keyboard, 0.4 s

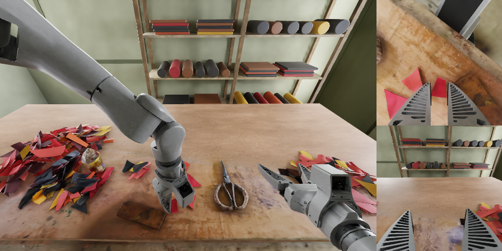R 301 406 329, 4 36 93, 100 -3 -3, 119. L -53 548 276, 0 100 0, -81 0 -58, 39. Base. Camera 568, 0 58 81, 100 0 0

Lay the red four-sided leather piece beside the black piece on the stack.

L> f6 s1
